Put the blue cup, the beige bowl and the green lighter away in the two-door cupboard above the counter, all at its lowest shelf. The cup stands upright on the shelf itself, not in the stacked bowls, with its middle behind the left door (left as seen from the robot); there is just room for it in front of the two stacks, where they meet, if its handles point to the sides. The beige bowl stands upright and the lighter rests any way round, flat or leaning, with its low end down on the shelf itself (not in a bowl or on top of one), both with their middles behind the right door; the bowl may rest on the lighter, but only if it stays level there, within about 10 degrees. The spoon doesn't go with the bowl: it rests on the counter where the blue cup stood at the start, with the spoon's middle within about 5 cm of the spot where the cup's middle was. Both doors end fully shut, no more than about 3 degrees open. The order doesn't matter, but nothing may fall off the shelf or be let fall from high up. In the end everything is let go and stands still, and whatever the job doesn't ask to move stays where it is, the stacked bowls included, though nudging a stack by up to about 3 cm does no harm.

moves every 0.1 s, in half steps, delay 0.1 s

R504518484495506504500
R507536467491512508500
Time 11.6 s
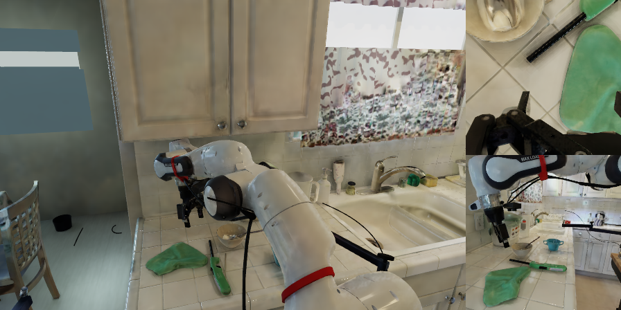C519 R466660494516597483453492412089e514575402

R514552446488520514500
R520558428487526515500
R524540424493528512500
R526520421498528508500
R523498423505524503500
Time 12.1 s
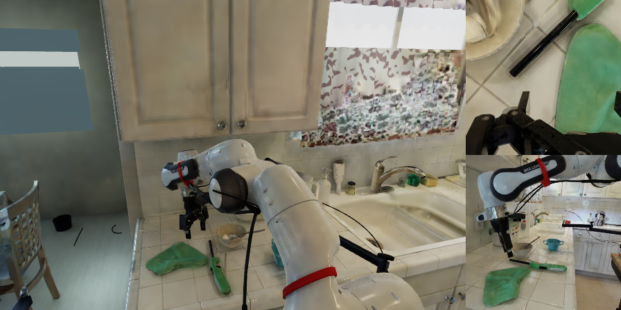C519 R468671488507597478445485418089e517569401

R521484427509522500500
R521476434514520499500
R524474438517520498500
R524474440518518496500
R530472443522518494500
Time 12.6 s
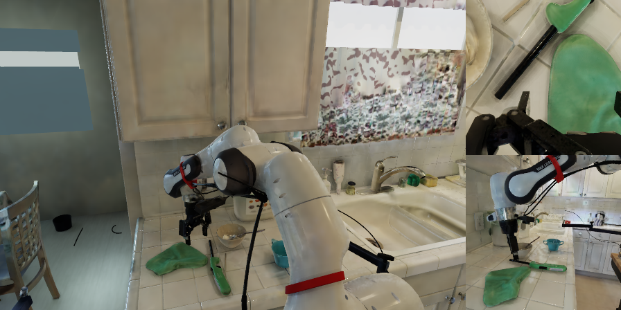C519 R469670480504599485436491424089e520555395

R534466448525518491494
R537460450528518491494
R542444450530520492494
R545430452533520494500
R555400455536524497500
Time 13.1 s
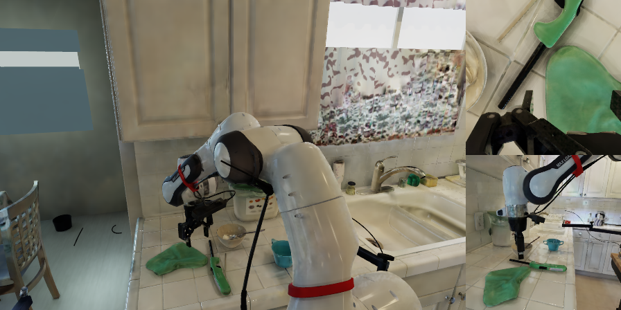C519 R472664475507600502427506431082e523541382

R561374456538528501500
R571336460540530506492
R577308461541532509492
R578298468536530513489
R576300471532526516495
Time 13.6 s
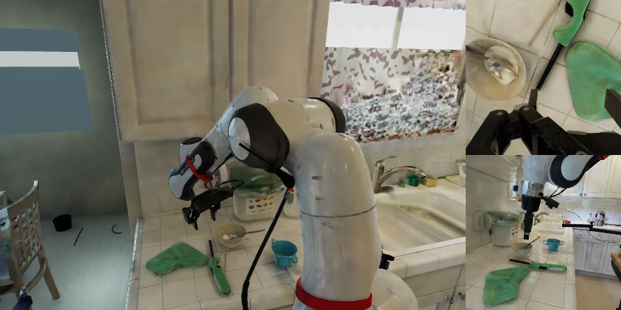C519 R481634474505597524416517448071e533526364

R569310479530522517492
R566318484525520516495
R563324490525520516491
R562326491524518518495
R560326495524518518500
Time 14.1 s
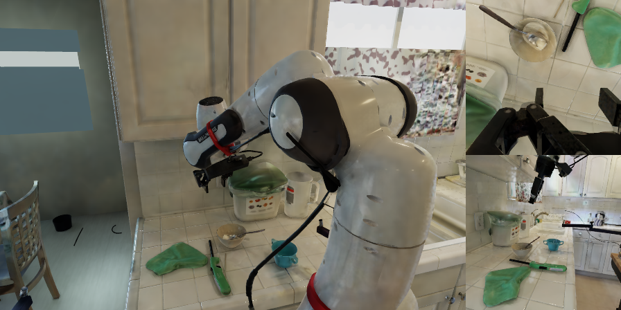C519 R490601475497592540410515459058e545519346

R559328494524516518500
R553326495523514520500
R548324500525514521500
R541324505524512523500
R536326509525510525500
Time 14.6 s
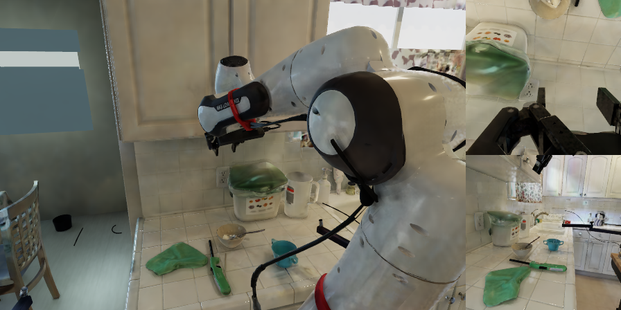C519 R499564477488581558405508469059e554517332

R531340510523508524500
R526354515522506522500
R517392514518504517500
R510424515514502512500
R505460512507500508500
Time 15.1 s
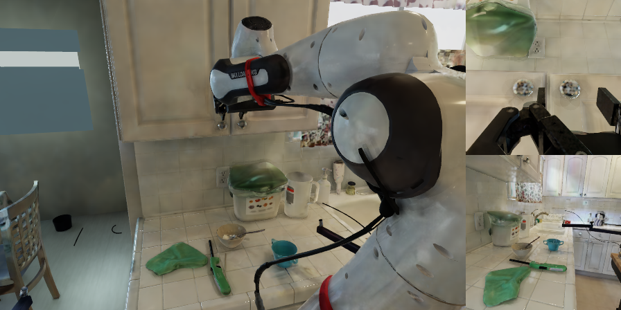C519 R503542479482572567404502473059e558518327

R503484511
R502494508
R501496507
R501496507
R501496507
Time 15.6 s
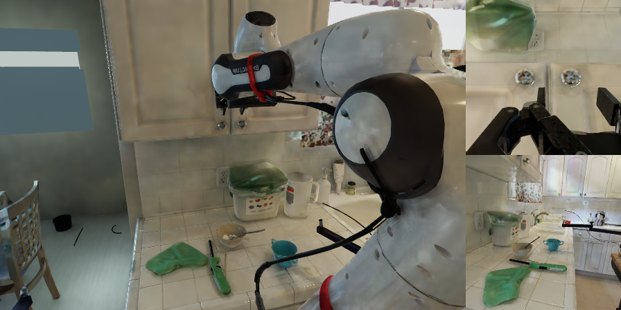C519 R503540479481571568404500473059e558518326

R501496507
R502498505
R502498505
R500498504
hold
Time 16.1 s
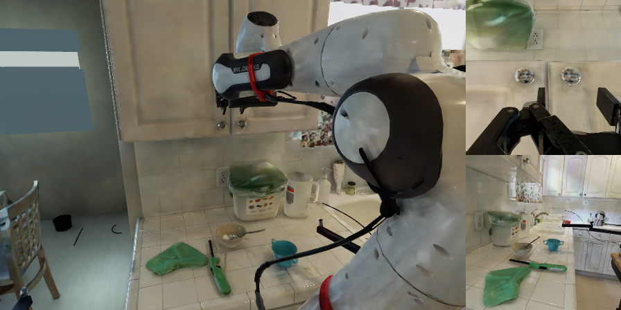C519 R503540480480570568404500473059e558518327

hold
hold
hold
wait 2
R485528526494500515500
R469556551490500531500
